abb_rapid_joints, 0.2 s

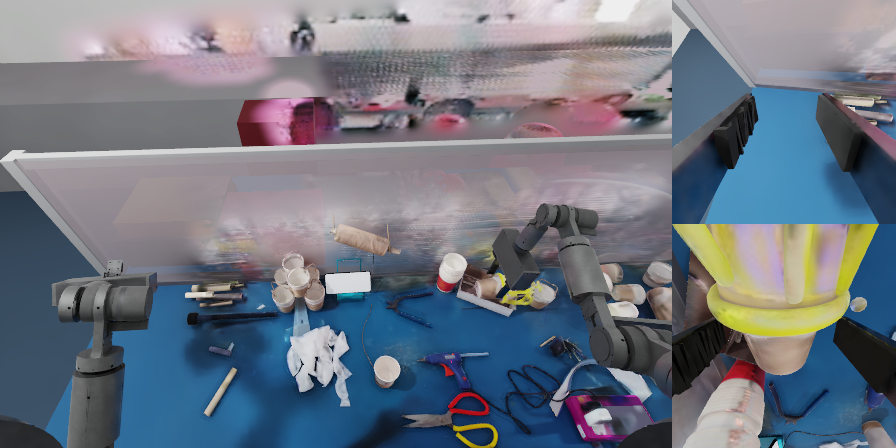R joints 133 -62 -80 -51 10 99 83, 643 -500 107, 0 8 -100, -100 2 0, 81. L joints 76 103 -89 -118 48 90 -6, 521 527 301, 64 34 -69, 27 -94 -21, 44. Torso joints 194. Base. Camera 59 0 960, 71 1 -71, 0 -100 -1
T_ROB_R: MoveAbsJ [133.4,-62.0,-80.2,-50.8,9.8,99.2,83.3], vmax, fine, tool0;
T_ROB_R: g_MoveTo 80.9;
T_ROB_L: MoveAbsJ [76.0,103.0,-89.2,-117.8,48.5,90.0,-5.8], vmax, fine, tool0;
T_ROB_L: g_MoveTo 43.5;
Set_torso [193.5];
Set_base [0.0,0.0,0.0];

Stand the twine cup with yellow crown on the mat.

T_ROB_R: MoveAbsJ [133.3,-62.3,-80.5,-50.1,9.4,98.1,83.5], vmax, fine, tool0;
T_ROB_R: g_MoveTo 81.0;
T_ROB_L: g_MoveTo 42.4;
Set_base [-0.1,-0.1,0.0];
